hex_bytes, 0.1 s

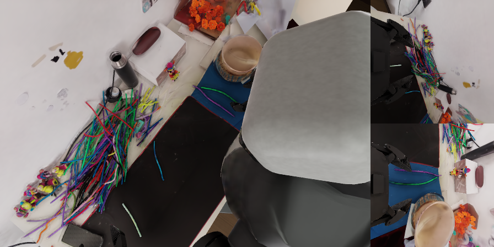R 223 804 281, -45 82 36, 62 -1 79, 92. L -268 630 -214, -45 58 68, 84 3 54, 92. Camera 863, 0 98 19, 100 0 0

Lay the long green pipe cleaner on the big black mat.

8008008008008008000BA800800800800800800000
